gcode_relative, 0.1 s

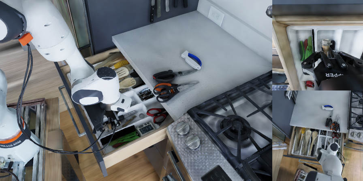R 388 29 -110, -2 0 -100, -28 96 1, 27. Camera 376 -559 798, 14 64 -75, 98 -21 0

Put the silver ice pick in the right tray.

G91 G1 X0.0 Y0.0 Z0.0 A0.0 B0.0 C0.0 S0.0
